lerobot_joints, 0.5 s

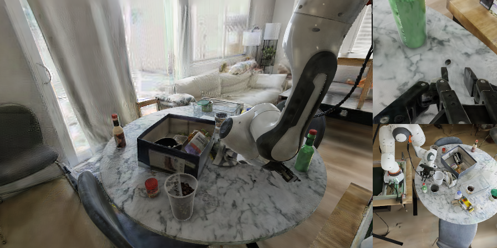R joints 2 16 6 -148 -45 119 -13, 285 -88 37, -39 -66 -64, -86 51 0, 28. Camera 117 507 506, 71 -54 -45, -61 -79 -3
{"j1.pos": 2.1, "j2.pos": 16.5, "j3.pos": 6.1, "j4.pos": -147.9, "j5.pos": -44.6, "j6.pos": 118.5, "j7.pos": -12.9, "grip.pos": 32}

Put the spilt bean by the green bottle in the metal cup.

{"j1.pos": 0.2, "j2.pos": 17.4, "j3.pos": 1.8, "j4.pos": -150.8, "j5.pos": -50.5, "j6.pos": 123.5, "j7.pos": -12.0, "grip.pos": 31}
